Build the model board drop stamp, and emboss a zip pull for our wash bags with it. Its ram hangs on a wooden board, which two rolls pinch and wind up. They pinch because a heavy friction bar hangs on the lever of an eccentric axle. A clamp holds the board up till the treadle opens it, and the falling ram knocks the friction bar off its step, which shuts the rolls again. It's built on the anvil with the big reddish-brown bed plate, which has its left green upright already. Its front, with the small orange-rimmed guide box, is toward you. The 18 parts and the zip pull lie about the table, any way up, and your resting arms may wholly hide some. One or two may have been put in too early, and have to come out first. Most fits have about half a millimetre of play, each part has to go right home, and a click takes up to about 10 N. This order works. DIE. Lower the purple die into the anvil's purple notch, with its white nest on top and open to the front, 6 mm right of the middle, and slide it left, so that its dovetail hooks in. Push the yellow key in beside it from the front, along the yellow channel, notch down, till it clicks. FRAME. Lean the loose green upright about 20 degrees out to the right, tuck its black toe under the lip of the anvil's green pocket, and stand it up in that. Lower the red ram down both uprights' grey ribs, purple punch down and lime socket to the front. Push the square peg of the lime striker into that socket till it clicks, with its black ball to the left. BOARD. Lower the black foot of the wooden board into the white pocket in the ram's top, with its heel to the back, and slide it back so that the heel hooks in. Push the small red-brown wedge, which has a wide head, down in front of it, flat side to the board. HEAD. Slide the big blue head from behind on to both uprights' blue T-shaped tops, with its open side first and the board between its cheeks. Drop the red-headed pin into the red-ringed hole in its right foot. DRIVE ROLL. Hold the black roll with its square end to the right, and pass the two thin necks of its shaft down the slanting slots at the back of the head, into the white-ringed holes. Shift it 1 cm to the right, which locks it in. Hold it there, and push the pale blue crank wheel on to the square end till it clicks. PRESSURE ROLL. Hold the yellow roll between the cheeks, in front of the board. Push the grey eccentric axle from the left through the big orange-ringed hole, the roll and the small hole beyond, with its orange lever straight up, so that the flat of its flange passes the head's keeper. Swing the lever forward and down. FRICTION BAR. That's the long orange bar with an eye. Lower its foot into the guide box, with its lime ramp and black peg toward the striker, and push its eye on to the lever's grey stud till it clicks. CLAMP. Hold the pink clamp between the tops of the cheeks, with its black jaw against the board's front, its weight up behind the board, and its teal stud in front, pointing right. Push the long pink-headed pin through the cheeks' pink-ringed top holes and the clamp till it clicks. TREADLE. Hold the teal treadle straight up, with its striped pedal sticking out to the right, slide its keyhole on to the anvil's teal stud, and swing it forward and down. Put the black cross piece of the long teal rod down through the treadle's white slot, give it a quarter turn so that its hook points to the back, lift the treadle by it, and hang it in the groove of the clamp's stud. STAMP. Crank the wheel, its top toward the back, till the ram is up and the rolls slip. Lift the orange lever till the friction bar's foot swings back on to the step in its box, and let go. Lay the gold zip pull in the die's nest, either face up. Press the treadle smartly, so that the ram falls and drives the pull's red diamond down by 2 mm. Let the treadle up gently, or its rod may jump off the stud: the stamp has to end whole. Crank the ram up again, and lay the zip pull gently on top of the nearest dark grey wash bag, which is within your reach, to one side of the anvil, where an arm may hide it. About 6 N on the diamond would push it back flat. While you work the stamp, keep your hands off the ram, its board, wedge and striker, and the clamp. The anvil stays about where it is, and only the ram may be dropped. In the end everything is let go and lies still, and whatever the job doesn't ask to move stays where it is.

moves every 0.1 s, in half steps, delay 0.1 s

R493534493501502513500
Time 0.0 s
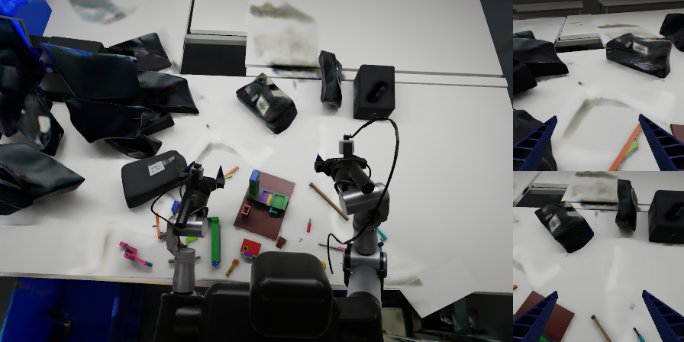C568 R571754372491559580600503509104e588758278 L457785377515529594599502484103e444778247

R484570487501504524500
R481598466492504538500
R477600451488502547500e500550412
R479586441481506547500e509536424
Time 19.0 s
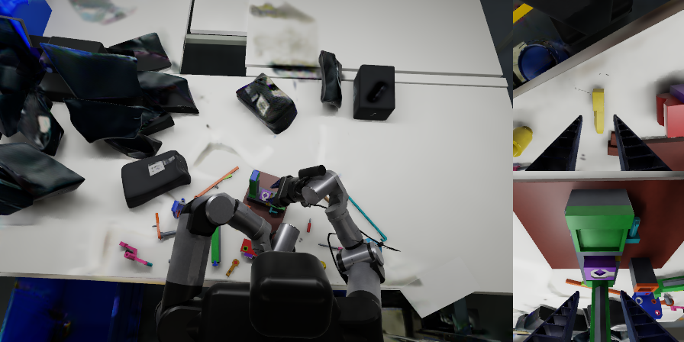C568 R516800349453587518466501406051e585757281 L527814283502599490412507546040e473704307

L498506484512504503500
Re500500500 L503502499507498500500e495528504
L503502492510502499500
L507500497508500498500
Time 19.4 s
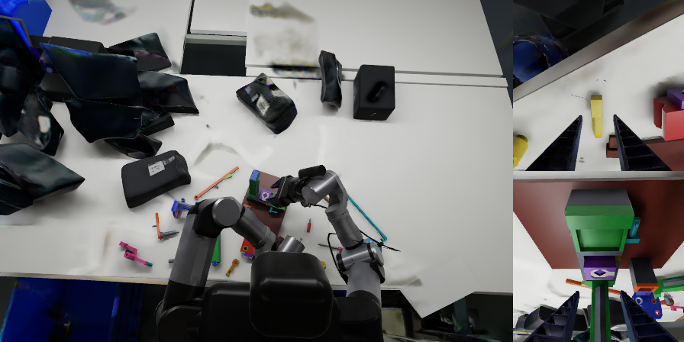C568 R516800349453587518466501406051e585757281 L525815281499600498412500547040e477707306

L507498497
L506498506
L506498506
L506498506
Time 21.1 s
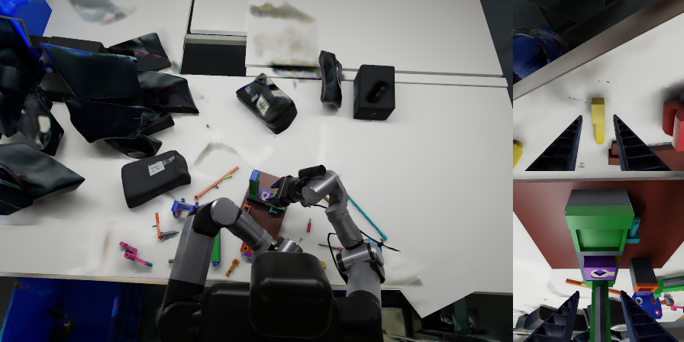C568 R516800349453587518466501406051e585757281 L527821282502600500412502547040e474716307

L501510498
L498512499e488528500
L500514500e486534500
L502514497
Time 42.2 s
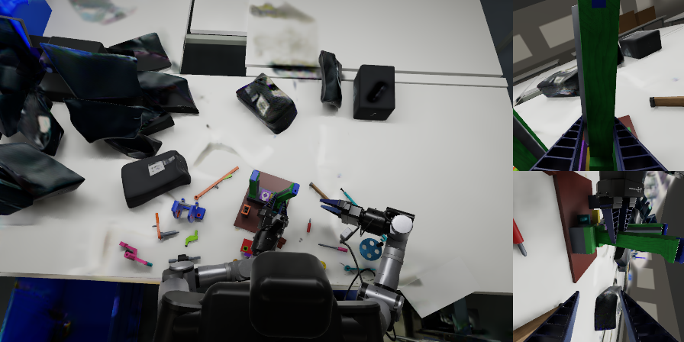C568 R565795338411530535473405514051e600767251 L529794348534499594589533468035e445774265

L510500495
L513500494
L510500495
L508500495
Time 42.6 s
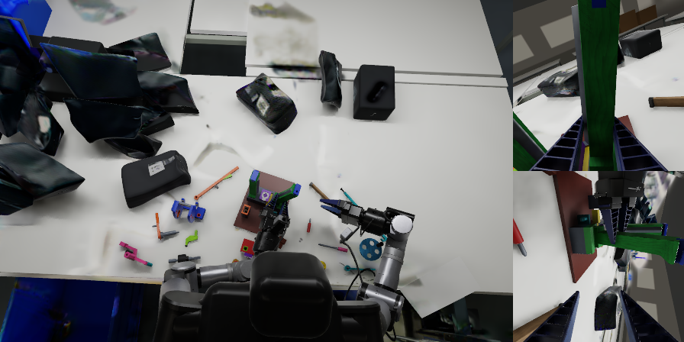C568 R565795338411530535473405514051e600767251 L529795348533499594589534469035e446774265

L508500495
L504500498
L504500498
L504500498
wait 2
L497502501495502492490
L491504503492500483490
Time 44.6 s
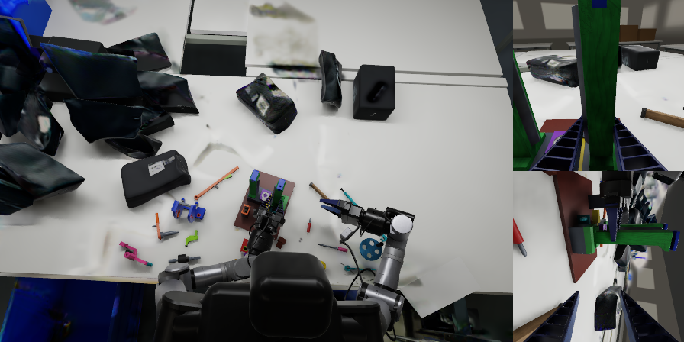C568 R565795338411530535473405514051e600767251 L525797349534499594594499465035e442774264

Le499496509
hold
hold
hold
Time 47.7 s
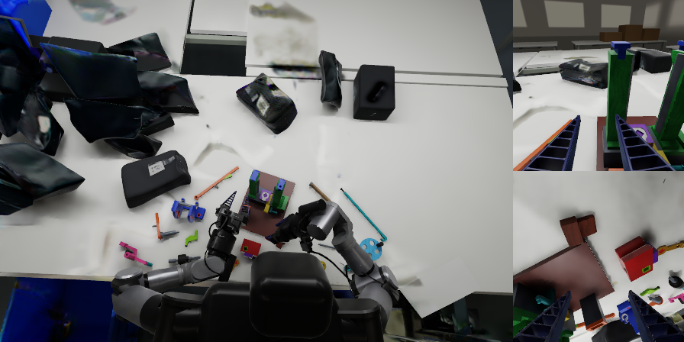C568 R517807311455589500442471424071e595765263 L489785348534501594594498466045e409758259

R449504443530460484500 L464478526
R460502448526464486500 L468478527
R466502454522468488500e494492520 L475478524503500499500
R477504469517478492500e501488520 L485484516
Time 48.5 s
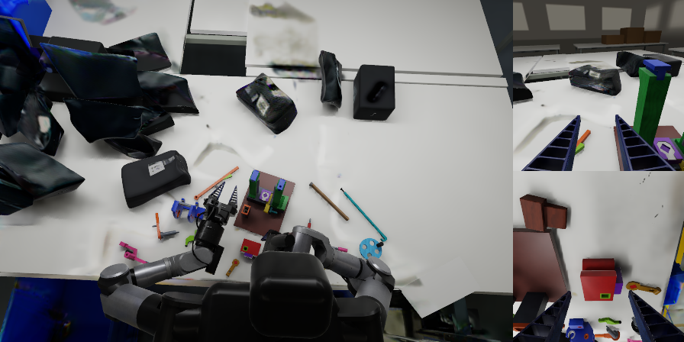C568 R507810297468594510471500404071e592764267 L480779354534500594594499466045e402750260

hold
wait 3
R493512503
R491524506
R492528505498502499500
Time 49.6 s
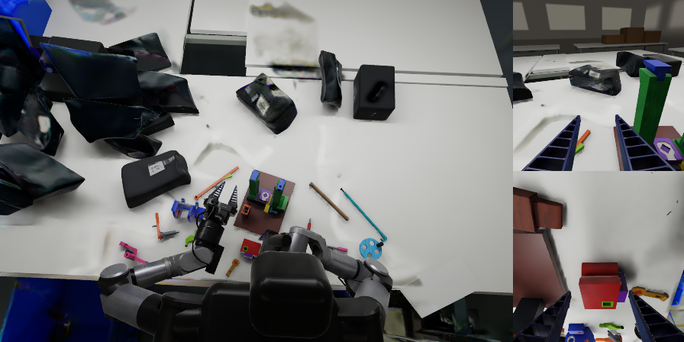C568 R505815298467594511470501405071e591765266 L480779354534500594594499466045e402750260

R497510501
R496512502
R496514502
R497508501498500499460
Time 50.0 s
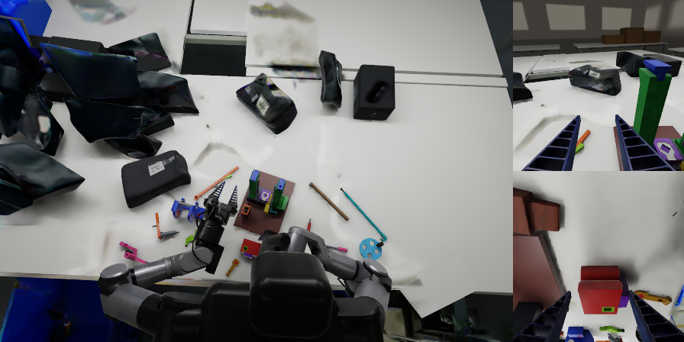C568 R504817298468594511470501405071e591766266 L480779354534500594594499466045e402750260

R500504500498500499460
R500502500500500500460
R499500502500500500460
R499500502500500500460
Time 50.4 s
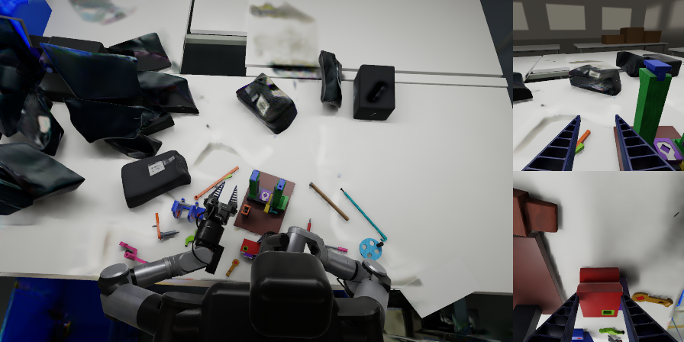C568 R504818298468594510470500405050e590766266 L480779354534500594594499466045e402750260

R500500500500500500460
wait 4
R500488500
R500474500
R498458518514496500490 L498502496501504503500
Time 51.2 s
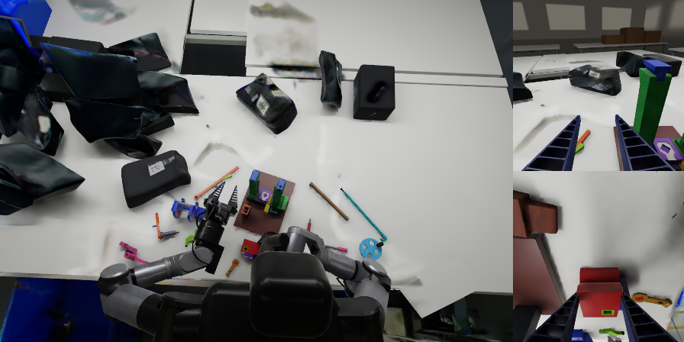C568 R504818298469594510470500405050e590766266 L480779354534500594594499466045e402750260

R497448538529494500490 L497502493502508508500
R499448552540490497490 L495502490505512515500
R501450558548486496490 L498504484506514516500
R501450560551486495490 L498504484506512516500
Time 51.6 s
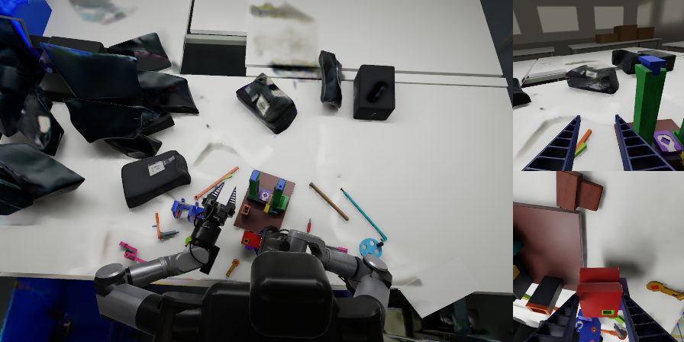C568 R505809306470591529475522406050e591764269 L480779353540500592591506460045e400747260

R501450558549486494490 L497506486504512517500
R501448558550486492490 L495504485504514517500
R501448558550488492490 L498502484505514518500
R501448553549488494490 L499504483504512517500
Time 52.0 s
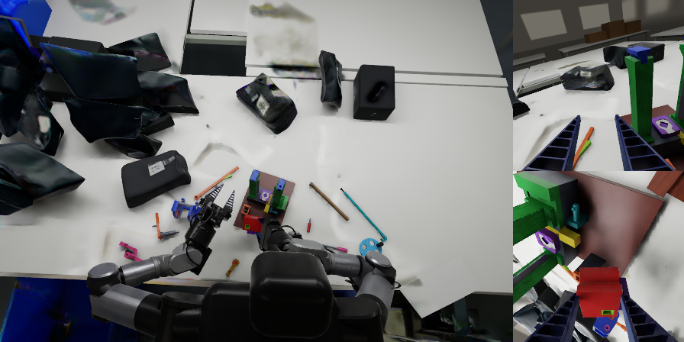C568 R506799320471576558485556418050e594761271 L479780351548502588586518452045e397741260

R502446552549488494490 L499502483504514517500
R503446543549488491490e518502480 L498502484504514517500
R501446534549486491490e520504477 L497504486504512517500
R506444523548488493490 L508502481505514515500
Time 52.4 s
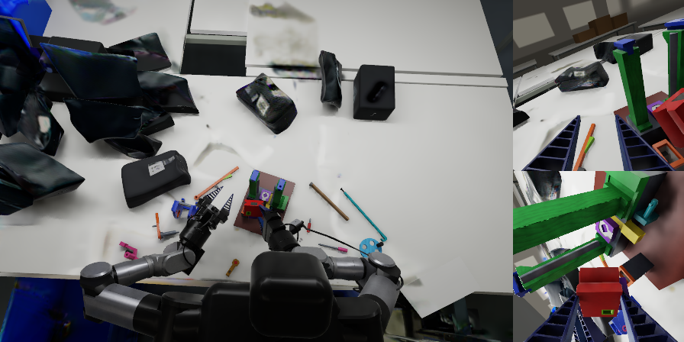C568 R507787331469553579496582443050e598760269 L478781348555506583579529446045e394736260

R510442518549488491490 L515502477505516515500
R508430513549490491490 L523500472504518512500
R511420512548492493490 L530496469505518510500
R516416515543506492490 L536492466503518509500
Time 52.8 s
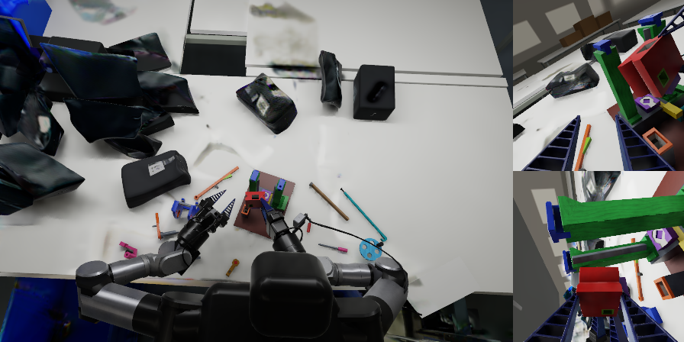C568 R509774335465524590505597476050e603759265 L481781343563509577569538438045e393732261

R521414519538518493490e475526486 L541490462505518508500
R522434524523520498490e468528494 L532490473504512505500
R530454531512522500490 L518496483502508501500
R529466536507526497490 L514496485502508501500
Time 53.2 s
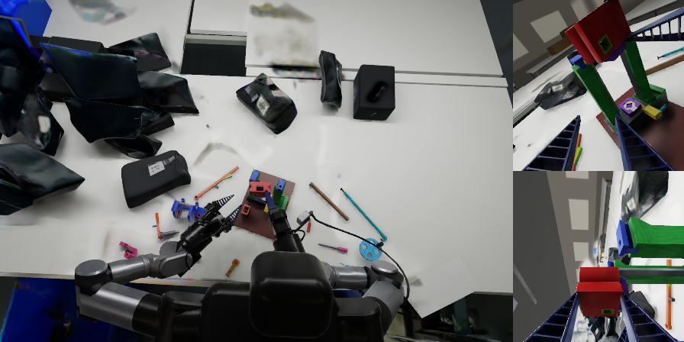C568 R513760339476505597508600497050e599762264 L488779338570510570561543433045e392731261

R524474537506530494490 L515496484502508504500
R512488529503526495490 L515496484502506504500
R501500520500520493490 L517496485502506501500
R501500513499514494490 L512498489
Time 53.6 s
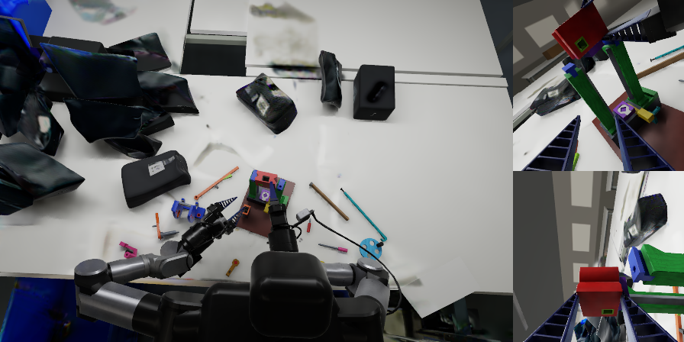C568 R517757345494504600512599497050e589766266 L491778335573511567557545431045e392730261

R503496509501510498490 L508498491500504500500
R503494507502506501490 L504500493
R502494504 L502500497
R502492501
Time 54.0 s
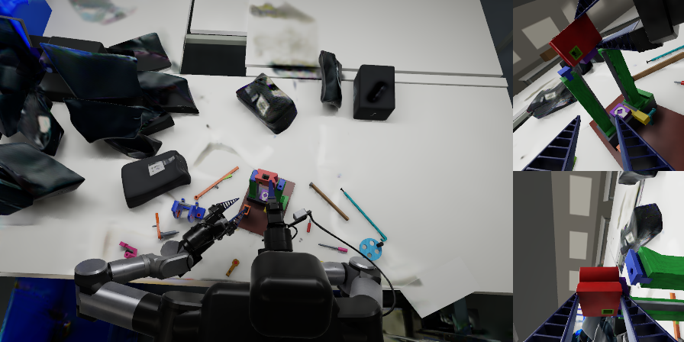C568 R517758347500505600513599495050e584768267 L492777334575510566555545430045e392730262

R502492501
R502492501
R502492501
R502494501
R500496500
hold
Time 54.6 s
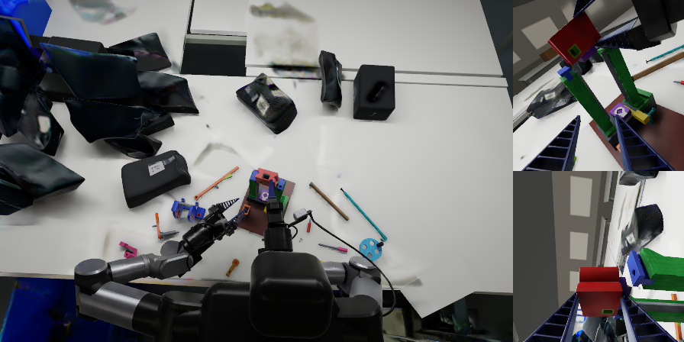C568 R517758347500505600513599495050e584768267 L492778334575511566555545430045e392730262

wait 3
R500506500
R500510500501502498490
R500518500
R501522498
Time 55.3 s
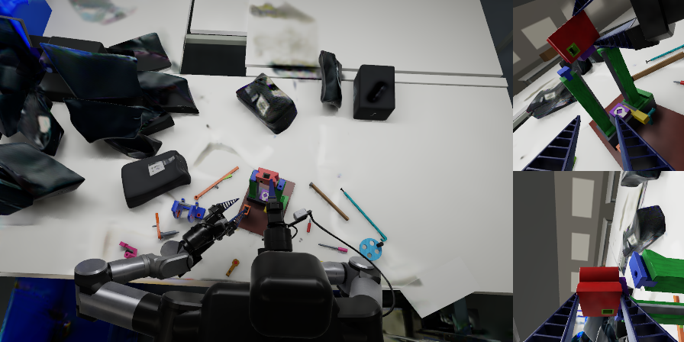C568 R518757347501503600513599497050e584768267 L492777334575511566555545430045e392730262

R501516498
R501512498
R498512499
R498514499
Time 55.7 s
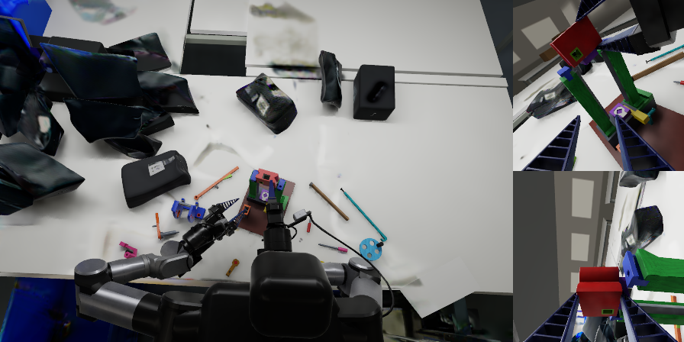C568 R518759347501503600513599497050e584768266 L492777334575511566555545430045e392730262

R500516500
R501514498
R501514498
R498512499
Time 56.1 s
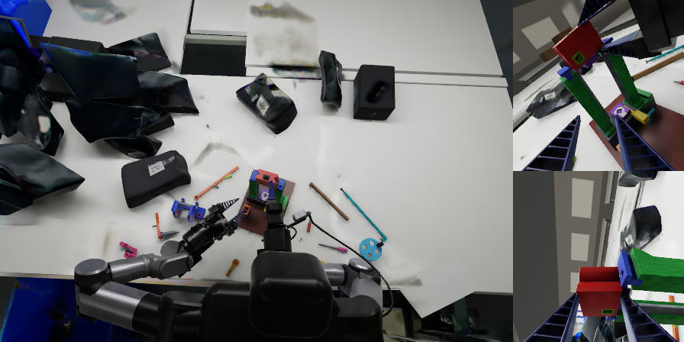C568 R518761347501503600513599497050e584768266 L492777334575511566555545430045e392730262

R496508499
R494506501
R494506501
R498510499500500507490
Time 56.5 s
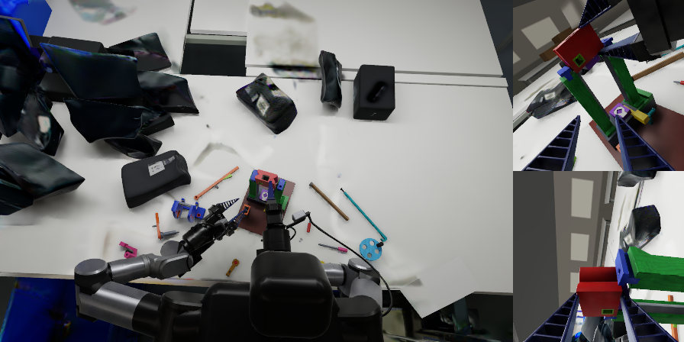C568 R517762347502503600514599496050e584768266 L492777334575511566555545430045e392730262

R501512498503500514490
R501516498506498516490
R501518498506498516490
R499518497502500508490
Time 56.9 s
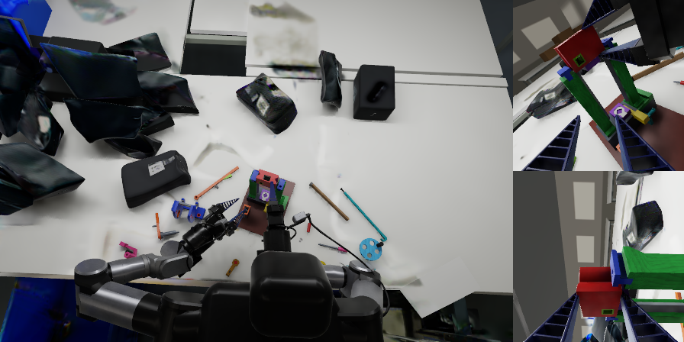C568 R518763347502500600503600500050e585769264 L492777334575511566555545430045e392730262

R499520497
R498516496
R498514496
R497514498
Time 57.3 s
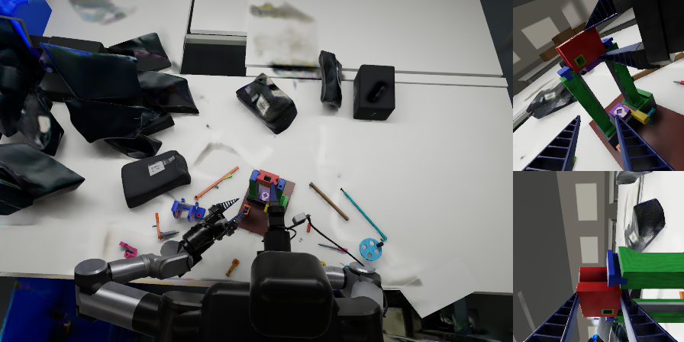C568 R518764347502498600500600502050e585769263 L492777334575511566555545430045e392730262

R497514498
R498514496
R500500500500500500490
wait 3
R498494499495500492490
R499484497491498485490
R499480497491498485490
R500472500494500484490
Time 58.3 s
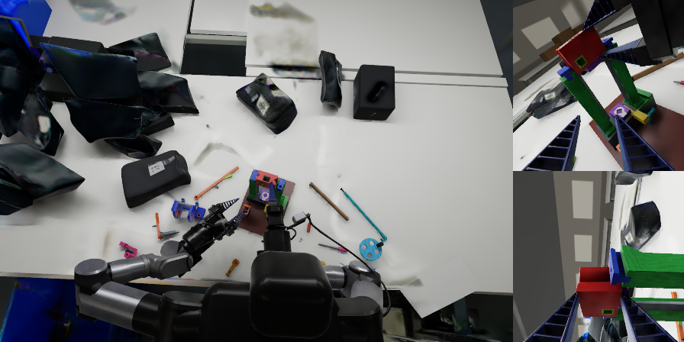C568 R518763347501503600508600497050e584769264 L492777334575511566555545430045e392730262

R499478502497500491490
R499486502
R502494501
R502494501
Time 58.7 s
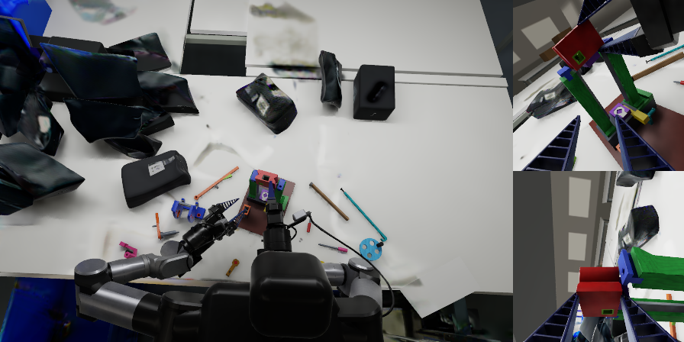C568 R517761346501506600514599494050e584768266 L492777334575511566555545430045e392730262

R502494501
hold
hold
hold
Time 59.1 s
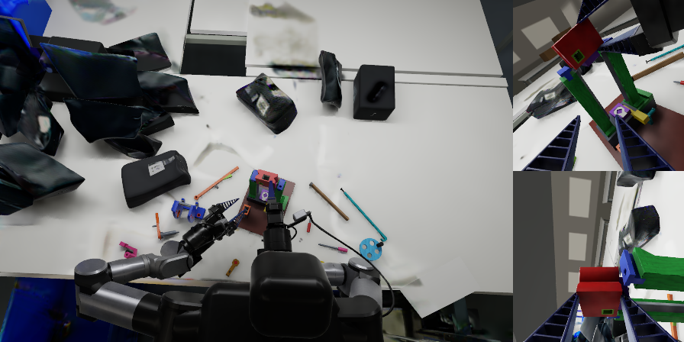C568 R517760347501505600514599495050e584768266 L492777334575511566555545430045e392730262

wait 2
R502500501503502499490
R502502501
R500510500
R498510499
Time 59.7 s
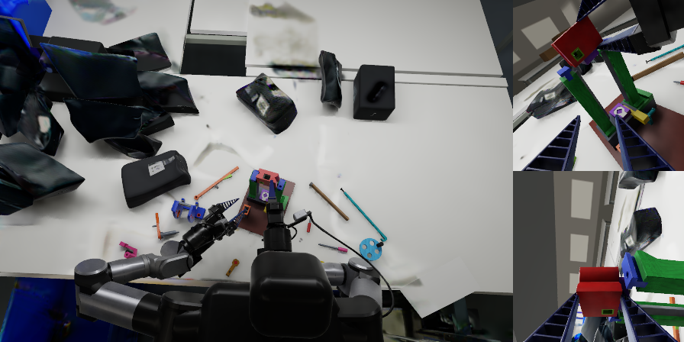C568 R518760347502504600514599496050e584768266 L492777334575511566555545430045e392730262

R498510499
R498512499
R499512497
R499512497
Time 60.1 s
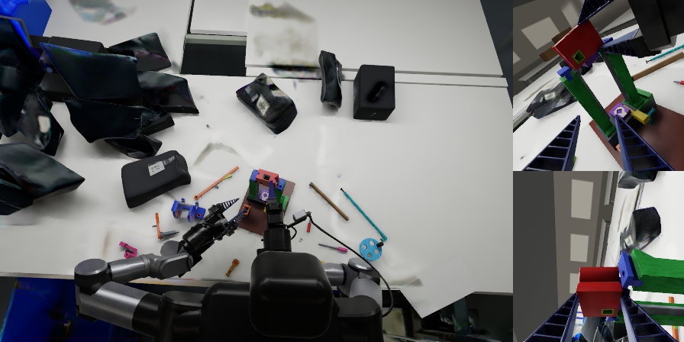C568 R518761347502504600514599496050e584768266 L492777334575511566555545430045e392730262

R498508499
R497506501
R494504501
R493504500
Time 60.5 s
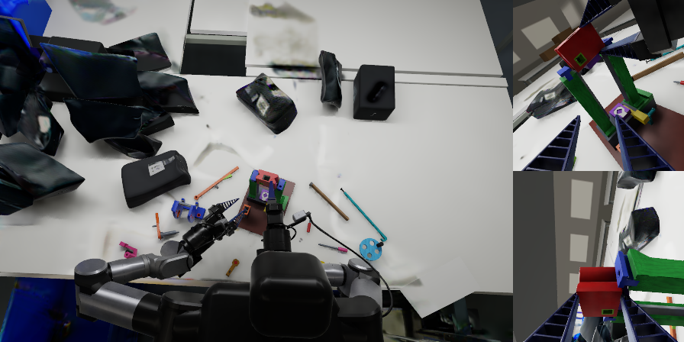C568 R518762347502504600514599496050e584768265 L492777334575511566555545430045e392730262

R496506499503500509490
R501508498506500516490
R504516498506500516490
R504520498506500516490
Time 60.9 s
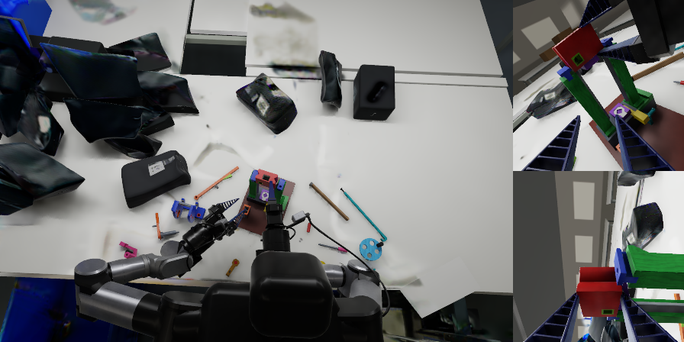C568 R517762347502501600506600499050e584769264 L492777334575511566555545430045e392730262

R502520497503500509490
R502520497
R501516498
R501514498
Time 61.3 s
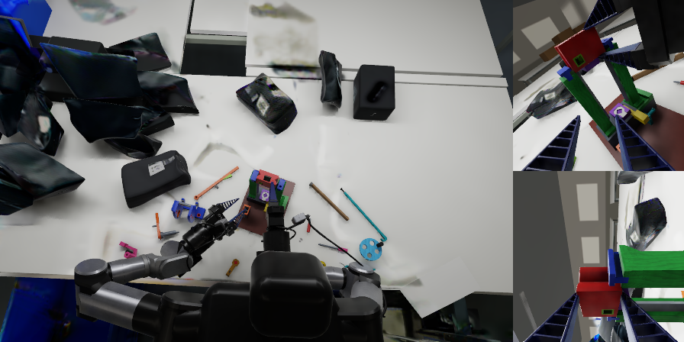C568 R518763347502497600499600503050e584770263 L492777334575511566555545430045e392730262

R501514498
R501514498
R501514498
R501514498
R501514498
R501514498
R501504498495500492490
R501496498493500488490
R501490498492500487490
R501486498493500488490
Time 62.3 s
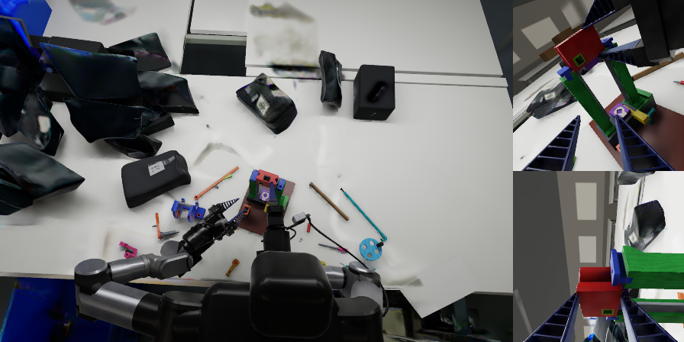C568 R518763347502500600505600500050e584769264 L492777334575511566555545430045e392730262

R498472499498500489490
R499470502498500489490
R497478501
R499488502
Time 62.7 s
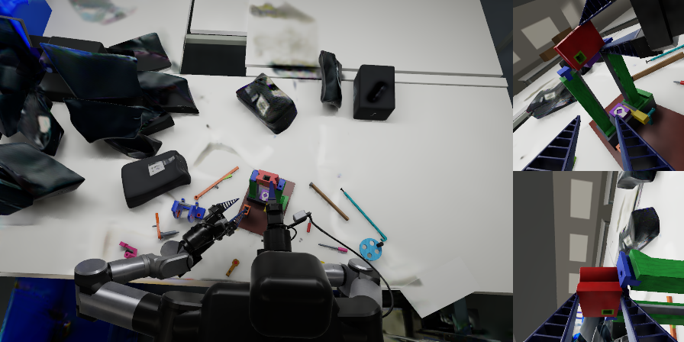C568 R518760347502504600515599496050e584768266 L492778334575511566555545430045e392730262

R498494499
R498496499
R497496501
R497496501
R500496500
hold
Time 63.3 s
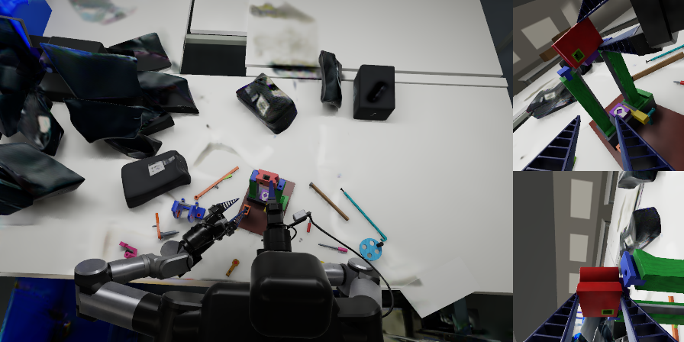C568 R518760347502504600514599496050e583768266 L492778334575511566555545430045e392730262

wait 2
R500500500
R499504502500502500490
R499506502
R500510500
R501512498
R501514498
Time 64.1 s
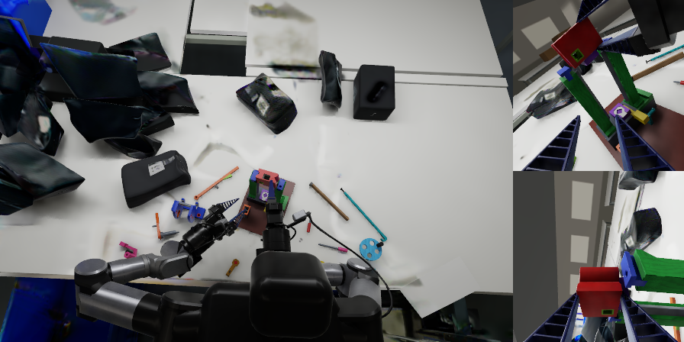C568 R518760347503503600514599496050e583769266 L492778334575511566555545430045e392730262

R500514500
R500512500
R498510499
R496508499
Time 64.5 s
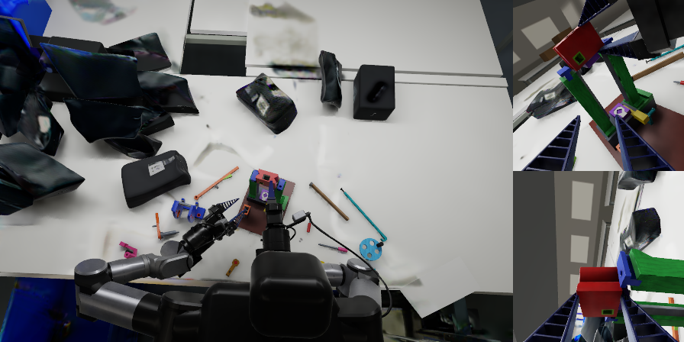C568 R518761347503503600514599496050e583769266 L492778334575511566555545430045e392730262

R496506499
R496504499
R498508499502500508490
R501512498505500515490
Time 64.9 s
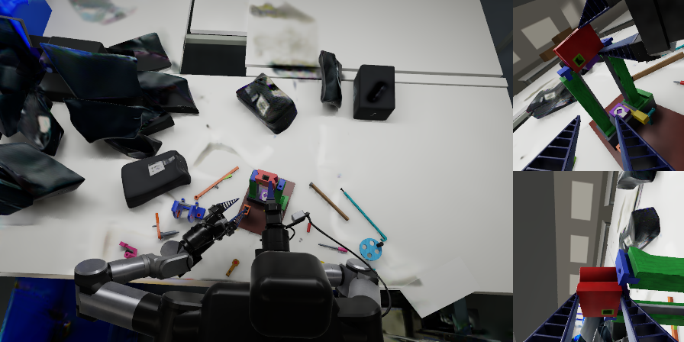C568 R517761347503503600512599497050e583769265 L492778334575511566555545430045e392730262

R504518498506500516490
R506520499506500516490
R504520498502500508490
R504520498
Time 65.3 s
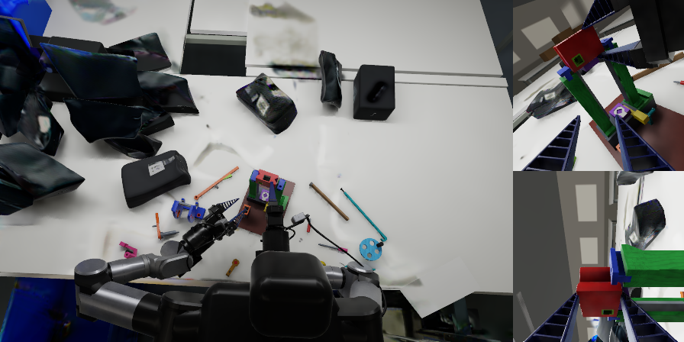C568 R517763347503498600500600502050e584770263 L492778334575511566555545430045e392730262

R502516497
R502516497
R501514498
R501514498
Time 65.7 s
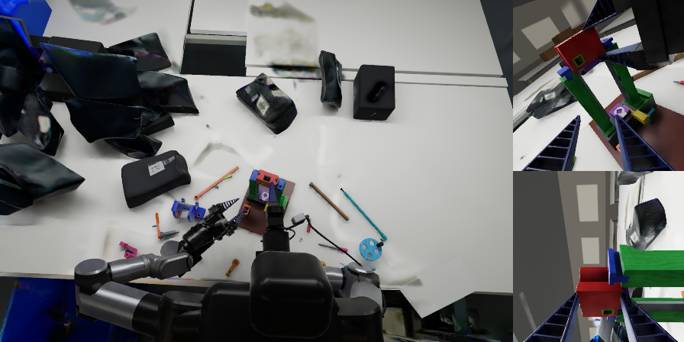C568 R518763347503497600500600503050e584770263 L492778334575511566555545430045e392730262

R501514498
R501514498
R501514498
R501514498
R501516498
R501520498
R501522498
R500522500
R500522500
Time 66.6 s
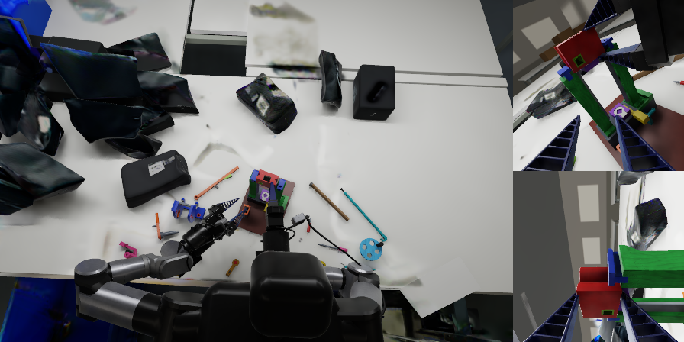C568 R518763347503496600499600504050e584770263 L492778334575511566555545430045e392730262

R500522500
R499520497495500497490
R499520497495500497490
R499520497495500497490
R499518497495500497490
R499518497495500497490
R499518497
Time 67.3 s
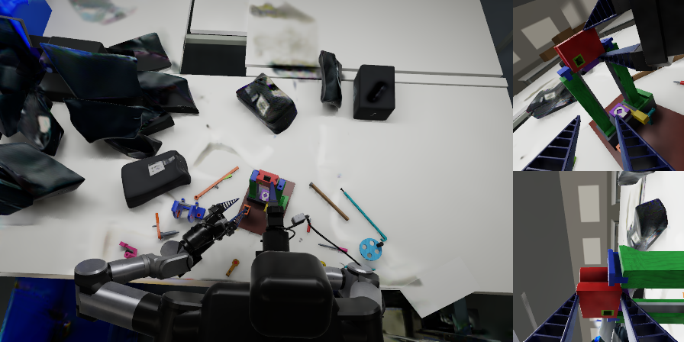C568 R518763347503496600499600504050e584770263 L492778334575511566555545430045e392730262

R499518497
R499518497
R499518497
R499516497
R499516497
R498516499
R498518499
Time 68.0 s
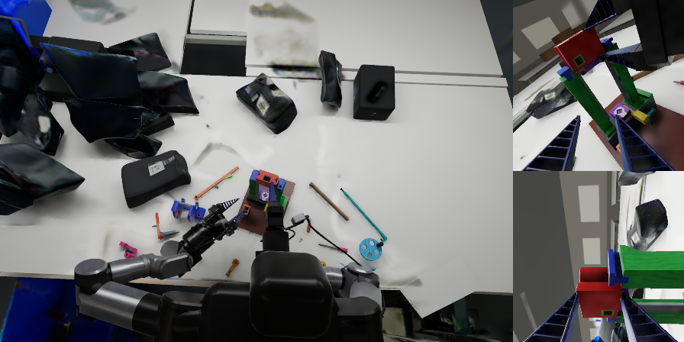C568 R518763347503496600500600504050e583770263 L492778334575511566555545430045e392730262

R498518499
R500518500
R501518498
R501518498
R502518497
R502516497
R501518496
R501518496
R499518494
R498518496
R498520496
R497520498
R498520499
R498520499
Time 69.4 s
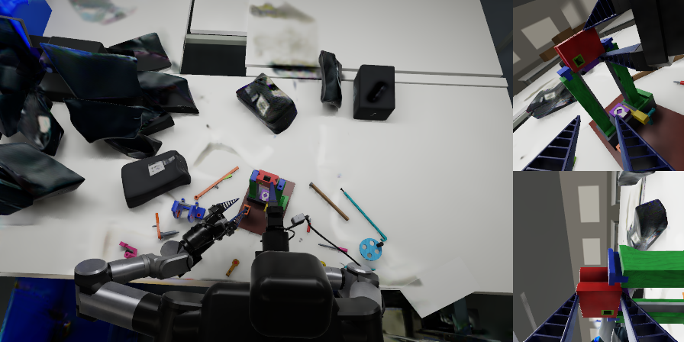C568 R518763347504496600500600504050e583770263 L492778334575511566555545430045e392730262

R498520499
R500520500
R500518500
R501518498
R501518498
R501518498
R502518497
R502518497
R501518496
R501520496
R501520496
R498520496
R498520496
R499520497
R498520499
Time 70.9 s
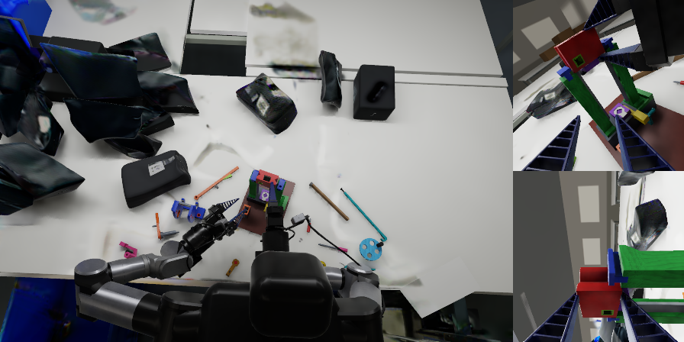C568 R518763347503496600500600504050e583770263 L492778334575511566555545430045e392730262

R498520499
R498520499
R500520500
R501520498
R501518498
R501518498
R502518497
R502518497
R501518496
R501518496
R501518496
R499520494
R499520494
R498520496
R498520499
R498520499
R498520499
R500520500
R500520500
R501518498
R501518498
R501518498
R502518497
R502518497
R501518496
R501520496
R501520496
R499520494
R498520496
R498520496
R499520497
R498520499
R498520499
R500520500
R500520500
R501520498
R501520498
R502518497
R502518497
R502518497
R501518496
R501518496
R499520494
R499520494
R498520496
R498520496
R498520499
R498520499
R500520500
R500520500
R500520500
R501520498
R501518498
R502518497
R502518497
R501518496
R501518496
R501520496
R499520494
R498520496
R498520496
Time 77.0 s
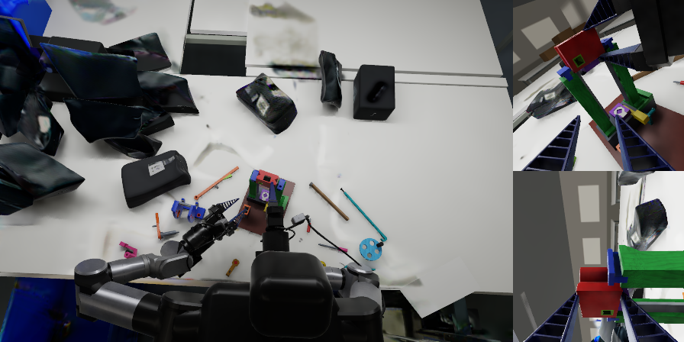C568 R518763347503496600500600504050e584770263 L492777334575511566555545430045e392730262

R498520499
R498520499
R498520499
R500520500
R500520500
R500518500
R501518498
R501518498
R502518497
R502518497
R501518496
R501520496
R501520496
R499520494
R498520496
R498522496
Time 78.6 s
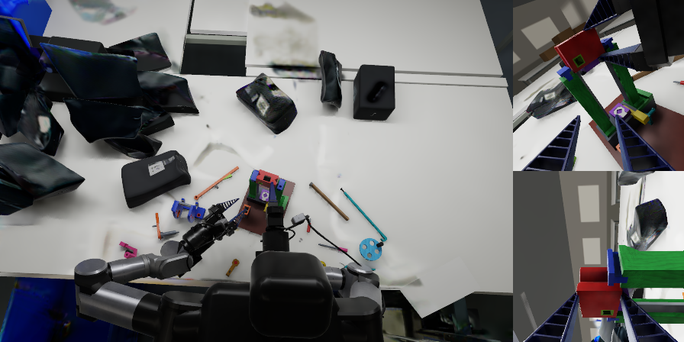C568 R518763347503496600500600504050e584770263 L492777334575511566555545430045e392730262

R497522498
R498522499
R498520499494498498490
R498520499494498498490
